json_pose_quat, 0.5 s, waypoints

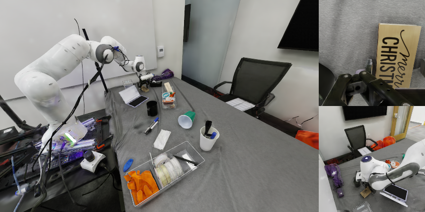R 603 446 17, 0 -1 -100, -98 -18 0, 72. Camera 292 -648 553, 33 75 -57, 90 -44 -6
{"arm": {"position": [0.603, 0.446, 0.017], "rotation": [0.003, 0.767, -0.641, 0.002], "gripper": 0.072}}

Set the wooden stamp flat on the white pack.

{"arm": {"position": [0.606, 0.447, 0.016], "rotation": [0.001, 0.767, -0.642, -0.002]}}
